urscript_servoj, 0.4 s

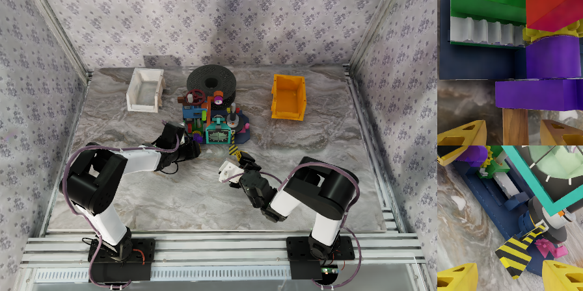R joints 55 103 19 65 30 -36, 281 -51 69, 88 38 -28, 46 -57 68, 41. L joints -30 99 44 4 5 -35, 345 104 22, 50 -36 -79, -1 -92 40, 32. Camera -161 -6 947, 49 1 -87, -1 -100 -1
servoj([0.9611, 1.7895, 0.3239, 1.1379, 0.5261, -0.6275]) # right
rq_move(143) # right
servoj([-0.5190, 1.7337, 0.7654, 0.0631, 0.0846, -0.6167]) # left
rq_move(167) # left

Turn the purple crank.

servoj([0.9611, 1.7895, 0.3239, 1.1379, 0.5261, -0.6266]) # right
rq_move(145) # right
servoj([-0.5203, 1.7375, 0.7670, 0.0698, 0.0776, -0.6233]) # left
rq_move(169) # left
